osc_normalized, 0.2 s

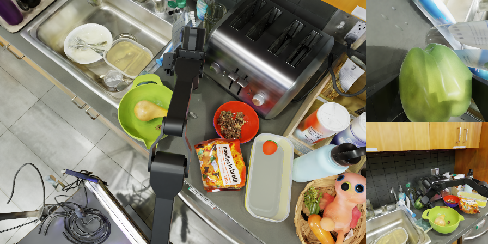R 569 328 54, 54 42 -73, 62 39 68, 75. Camera 173 35 742, 26 23 -94, 61 -79 -2

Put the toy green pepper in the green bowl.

[-0.086, 0.006, 0.144, -0.032, 0.003, 0.081, -0.51]
